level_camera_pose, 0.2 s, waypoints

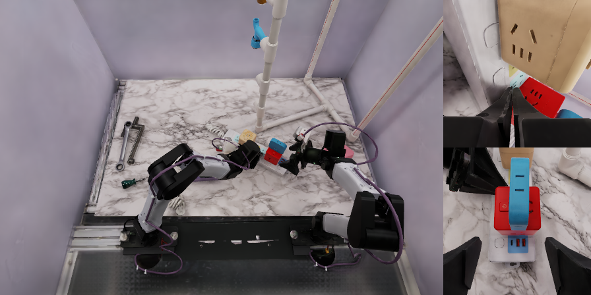R 250 866 451, -76 44 48, 54 2 84, 78. L 151 927 489, 39 61 69, 30 -79 53, 0. Camera 968, 0 87 49, 100 0 0
R562716363424544548554502584078 L538732372539561569530421553000

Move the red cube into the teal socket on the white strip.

R556722368425544548555502584078 L535738371535567566536426556000
